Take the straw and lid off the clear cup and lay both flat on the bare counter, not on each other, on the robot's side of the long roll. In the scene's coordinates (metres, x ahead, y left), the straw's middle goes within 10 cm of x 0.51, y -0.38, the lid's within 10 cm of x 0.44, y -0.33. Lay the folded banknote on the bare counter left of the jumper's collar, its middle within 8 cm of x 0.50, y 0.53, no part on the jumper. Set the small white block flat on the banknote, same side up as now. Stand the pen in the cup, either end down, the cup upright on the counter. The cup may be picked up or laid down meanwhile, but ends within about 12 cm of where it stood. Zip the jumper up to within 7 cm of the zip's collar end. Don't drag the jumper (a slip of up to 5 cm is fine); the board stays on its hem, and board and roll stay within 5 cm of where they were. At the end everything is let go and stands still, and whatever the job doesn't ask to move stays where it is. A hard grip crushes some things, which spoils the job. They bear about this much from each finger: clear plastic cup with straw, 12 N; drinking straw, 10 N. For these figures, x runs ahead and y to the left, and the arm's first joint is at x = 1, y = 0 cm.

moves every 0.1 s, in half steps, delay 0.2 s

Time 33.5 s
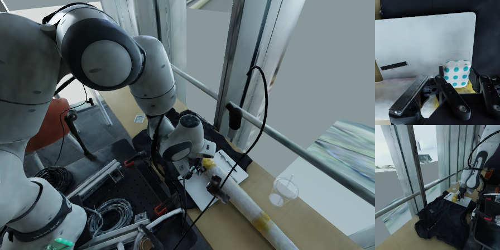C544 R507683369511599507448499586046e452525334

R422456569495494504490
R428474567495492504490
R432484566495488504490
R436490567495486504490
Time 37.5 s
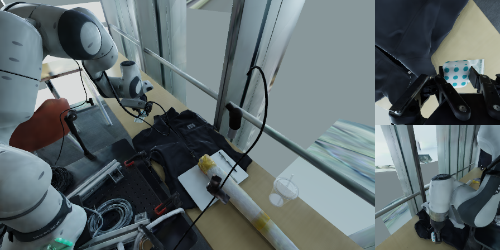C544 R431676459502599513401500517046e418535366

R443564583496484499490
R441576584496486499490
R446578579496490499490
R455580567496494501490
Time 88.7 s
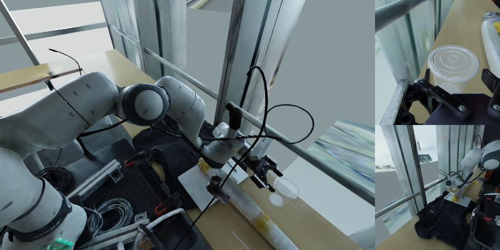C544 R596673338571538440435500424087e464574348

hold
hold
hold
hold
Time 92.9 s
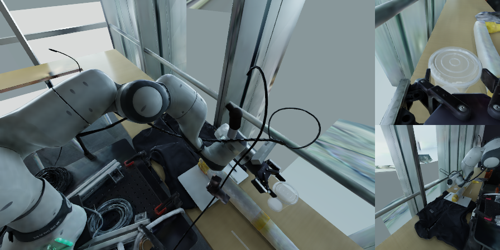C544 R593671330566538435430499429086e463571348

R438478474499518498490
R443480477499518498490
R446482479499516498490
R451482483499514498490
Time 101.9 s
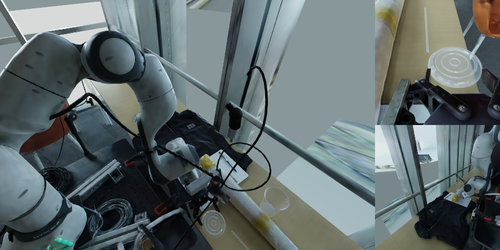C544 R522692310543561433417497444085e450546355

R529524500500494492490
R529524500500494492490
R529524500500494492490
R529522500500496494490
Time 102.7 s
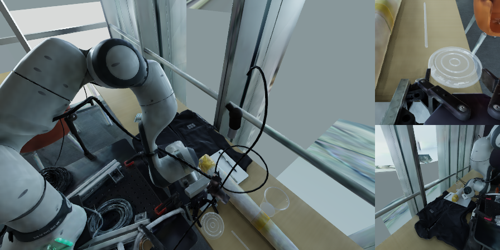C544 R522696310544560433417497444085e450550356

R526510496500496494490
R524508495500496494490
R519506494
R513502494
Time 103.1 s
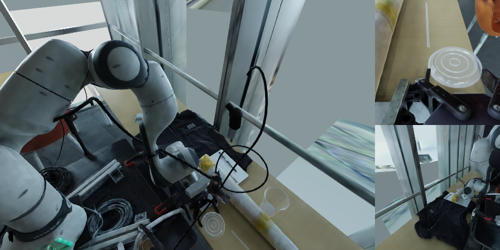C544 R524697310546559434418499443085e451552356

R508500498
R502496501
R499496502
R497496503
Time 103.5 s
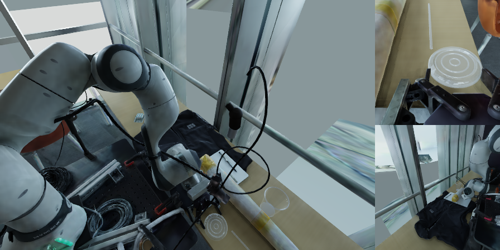C544 R526698310547559434418500442085e451554357

R496496501
R496496501
R496496501
R496496501
R496496499
R498496499
R497496497
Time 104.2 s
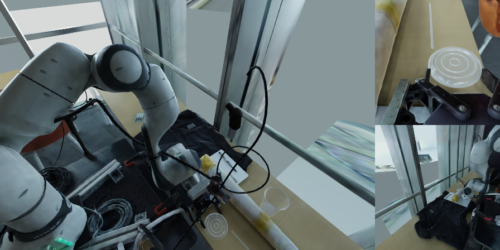C544 R526698310547559434419500442085e451554357

R497496497
R498496499
R498496501
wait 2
R498496501500502500514
R498496501
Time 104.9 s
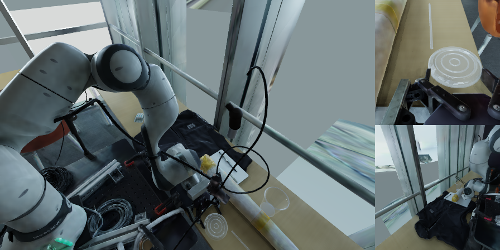C544 R526698310547559434419500442085e451553357

R497490503
R493482506
R492464517
R490444524
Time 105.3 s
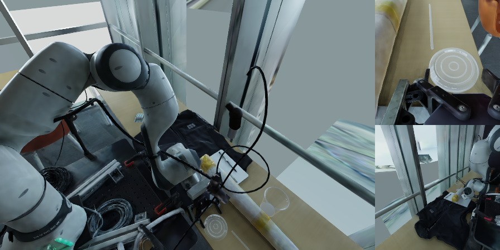C544 R526697311547559435418501442087e450551357

R494418537499502502500
R498396544499502504500
R508382550502504508500
R515376550503504510500
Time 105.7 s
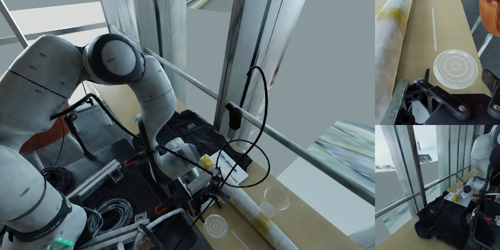C544 R526689316548560436419502442087e448544355

R517388543503504510500
R515402535503506510500
R507432523500506508500
R502454514500506508500
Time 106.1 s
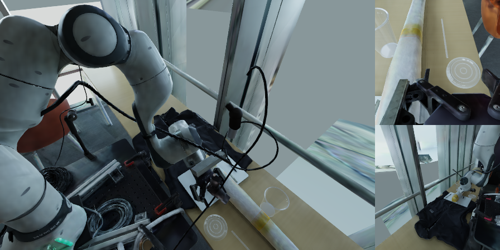C544 R530672324547563438419503442087e444532350

R497478503498504509500
R495492497498504507500
R494500493498504507500
R494502493497504505500
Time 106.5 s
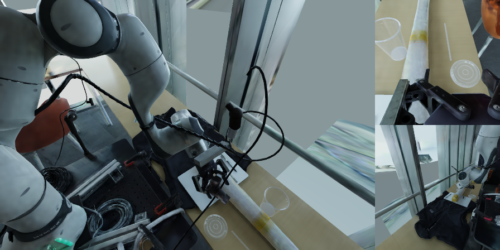C544 R531666326546564438418503442087e442526346

R496502495497504505500
R499500496497504505500
R501498498497504505500
R504498501
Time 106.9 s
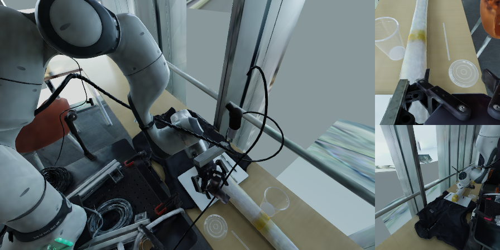C544 R530667325544564437418501443087e443526346

R507498502
R505500503
hold
hold
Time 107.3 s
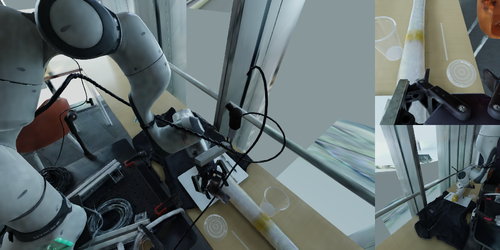C544 R530666325542565437417499444087e443525345

R502502499e501504504
R505502496500502500500e501506504
R508500491498506501500e504508505
R514500485497510503500e506512507
R521500479495512504500e509518510
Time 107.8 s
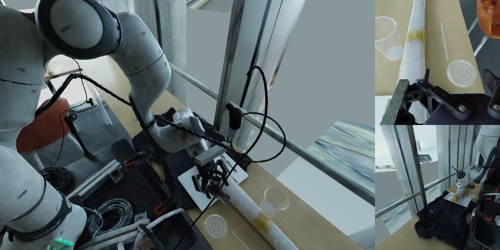C544 R530666325541565436416499445087e444525345

R526502476495514506500e512524513
R529504473496518507500e513530517
R533506471496520507500e516538520
R535508471497522509500e518542524
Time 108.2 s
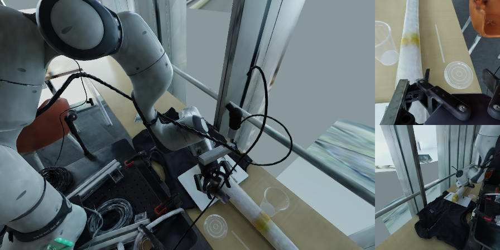C544 R532665322532566432412495454087e445527345

R536512475499522511500e520548525
R537514477501522512500e521550527
R539516482505522515500e522554527
R538518489507522517500e522556527
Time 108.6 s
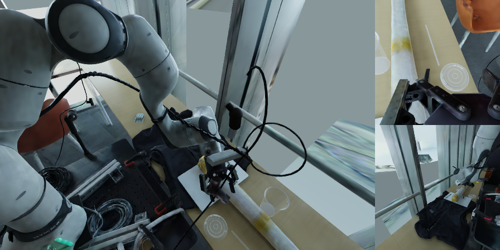C544 R534665319519569430407489464087e447530346

R539520499511520516500e522560527
R542524508515518516500e522562525
R543528519519516515500e522564525
R544530529523514516500e521564523
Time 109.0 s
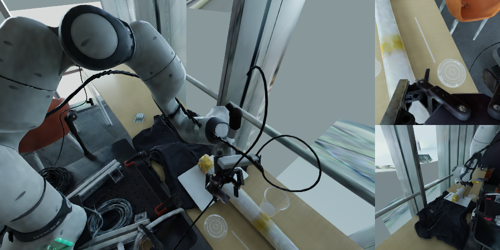C544 R536667319500577436405480476087e450535348

R549532538527510515500e521566523
R552532547533506513500e521566521
R557532558534502511500e520566519
R559530566538498508500e520566517
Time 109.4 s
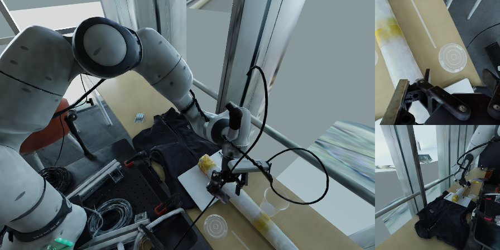C544 R538671326488586450406474479087e452541349

R561528574539494505500e518566518
R565526579540490503500e517564516
R566524583539488499500e517564514
R567520585539484497500e516562512
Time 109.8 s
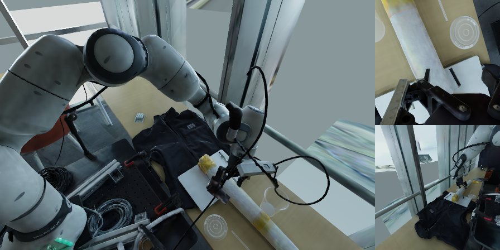C544 R543675339482595473407475473087e454547351

R567518585536484494500e514562513
R564514581533482492500e514560511
R563512577531482491500e513556509
R556510571528482490500e511554507
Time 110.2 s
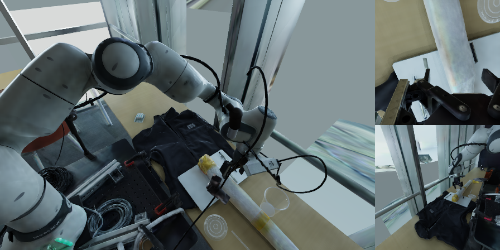C544 R549676354483598497409483462087e456552351

R554508561526482488500e510550505
R548508550520484490500e508546506
R542508538514486490500e507542504
R536508525508490491500e506536505
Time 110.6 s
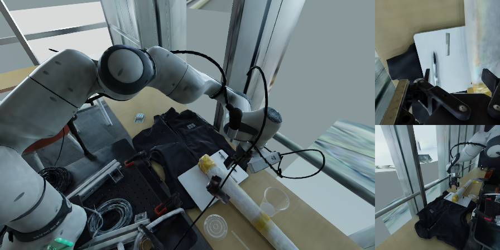C544 R555676368486598516412495452087e457557352

R529510512504492493500e504532505
R522510498498494494500e502526506
R519512488494496495500
R518512484493498496500
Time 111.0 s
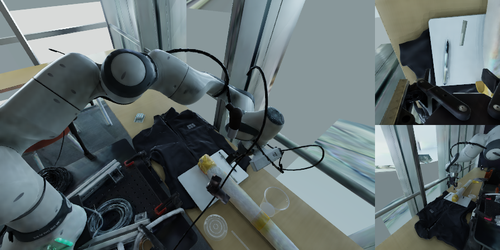C544 R557675373487597521414500449087e458558352

R516510485493500496500
R516510483493500496500
R513510486493500496500
R508508491493500498500
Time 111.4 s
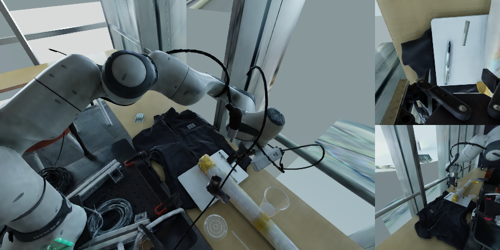C544 R558676371488597520414500449087e458560352

R503506497
hold
hold
R497496503
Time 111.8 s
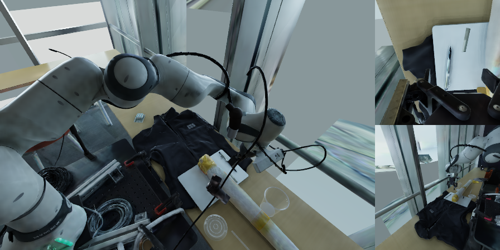C544 R559677370489598518415500448087e458562352

R498496501
R498496499
hold
hold
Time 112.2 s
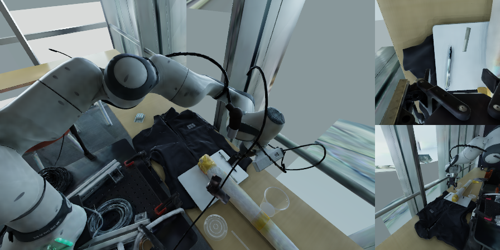C544 R559677371489598517414499448087e458562352

hold
hold
hold
R496512501502500499460
R495524504502500499460
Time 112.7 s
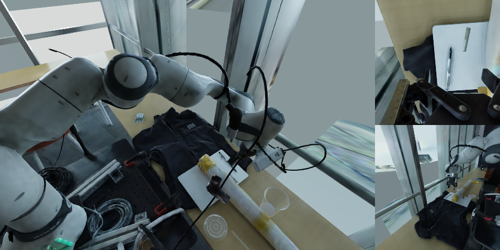C544 R559677371489598517414499449087e458562352

R495548510502500499460
R496564514502498499460
R500564515501498498466
R508562514501498496476
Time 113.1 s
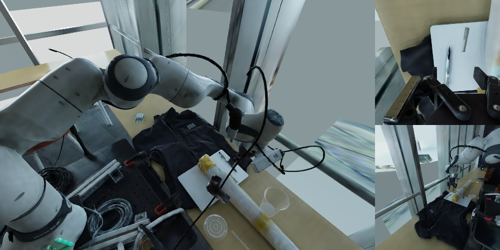C544 R557680371487598518414498449056e458563353

R517556514502498493485
R519548515502500493494
R520536513502500493500
R522532512502500493500
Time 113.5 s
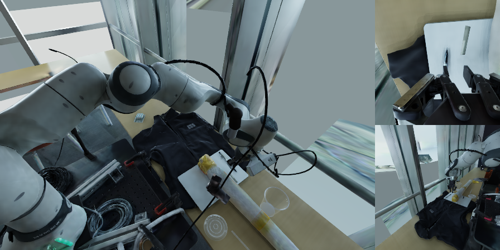C544 R555688372486598517414497449032e458567353

R522528512504500493500
R522528512505502494500
R520528513505502494500
R520530511503502495500
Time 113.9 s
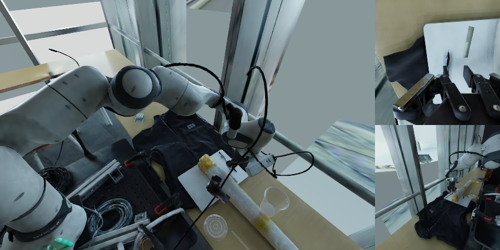C544 R555691372486598516415497448032e459570353

R520532513502500493500
R520526511502500493500
R520522511504500493500
R520516511505502494500
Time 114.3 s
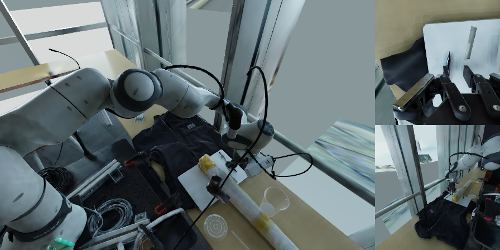C544 R555693373486598516415497448032e459571353

R521512508505502494500
R521512508505502494500
R519512509503502495500
R517510508
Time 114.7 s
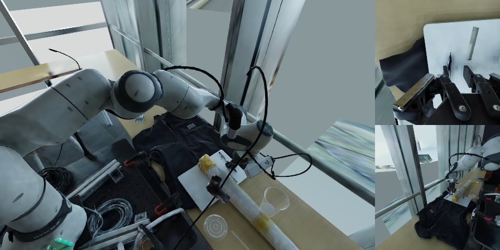C544 R555694373487598517414497448032e459572353

R512508505
R507504502
hold
hold
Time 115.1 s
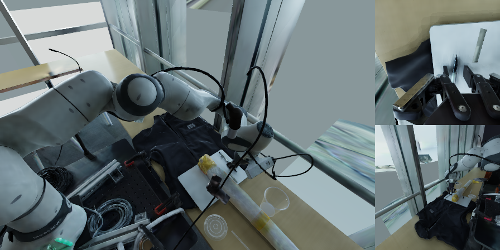C544 R557695374489598518414499449032e460573352

hold
hold
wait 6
R498500499500498500468
R498500499500498500468
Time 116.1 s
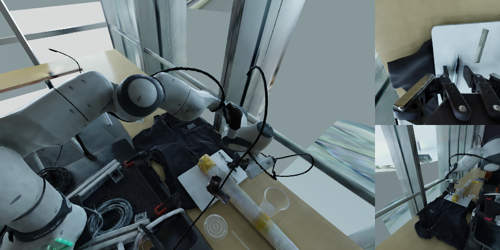C544 R558695374489598518414500449030e460574351

R496500499500498500471
R495500497500498500480
R495500497500498500490
R495500497500500500491
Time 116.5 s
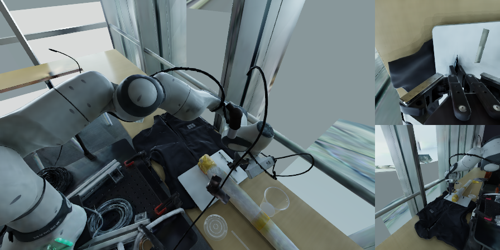C544 R558695374489598518414500449009e460574351

R495488497500500500491
R495478497500500500491
R496450495498498499491
R498422492495498497491
R502396485487498491491
R501378481480496487491
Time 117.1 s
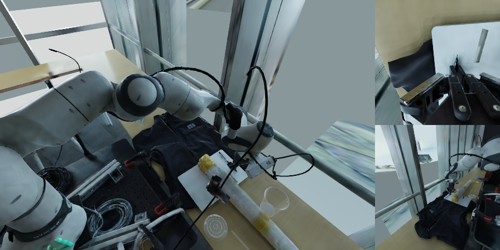C544 R558693374490598517414500449009e459572353

R500380473470498482491
R501388466464498477491
R501400460459500475491
R503408455456500471491
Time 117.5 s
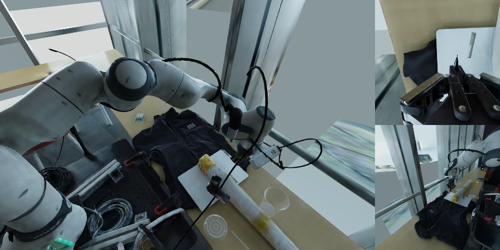C544 R561678371498600505416501446009e453565358

R507410452455500469491
R511408453455500469491
R513408452455500469491
R519408453455500467491
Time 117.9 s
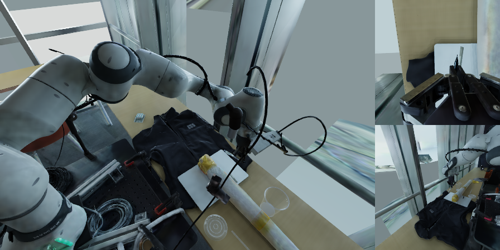C544 R562667365511598484417500444009e443561365

R523410451454500466491
R526410453454500464491
R526410455454498464491
R527408457452498464491
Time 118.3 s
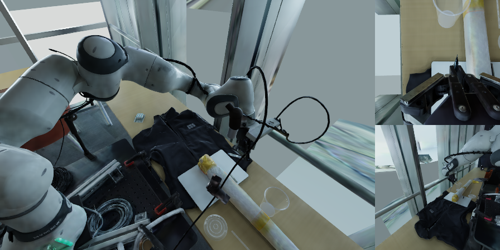C544 R564654358526589462418499442009e433563370

R524412462456498465491
R524418468459498466491
R520432477469498472491
R518444484477500478491e476524509
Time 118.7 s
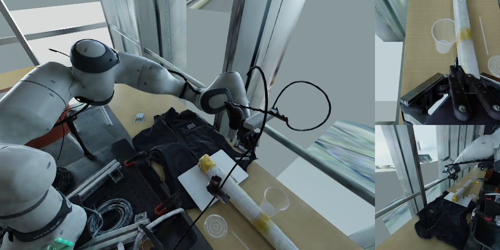C544 R566644352537575446419498441009e427568374

R515458494485500484491e485510506
R512466499492500488491
R510472505497500490491
R507476508497502490491
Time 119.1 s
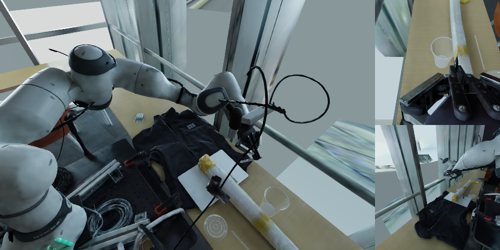C544 R567641349541569441420497440009e424571375

R505476509498502492491
R505476511500502492491
R505480511500500494491
R504486507
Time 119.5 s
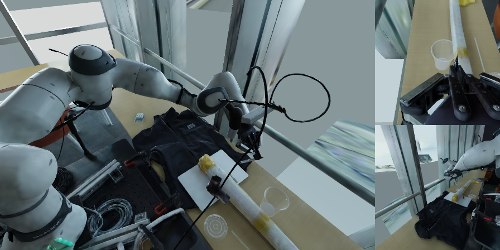C544 R567640349542568440419498441009e424571375

R501494504
hold
hold
hold
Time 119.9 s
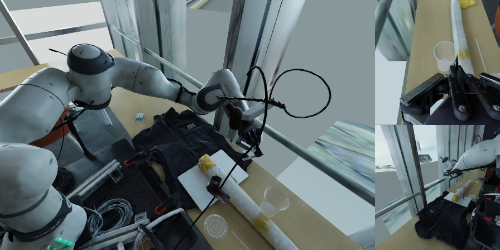C544 R568638351544567440419500441009e423571375

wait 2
R505502490498500499491
R512500484
R527496463493498496491
R542492446489498493491
R556490427486498489491
R565488418485498490491e549516483
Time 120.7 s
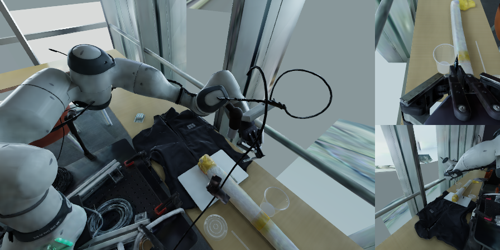C544 R570637347545565439420500441009e425572375

R559490426485496490491e547510482
R560490428485496492491
R557496433487498491491
R550498443489498493491
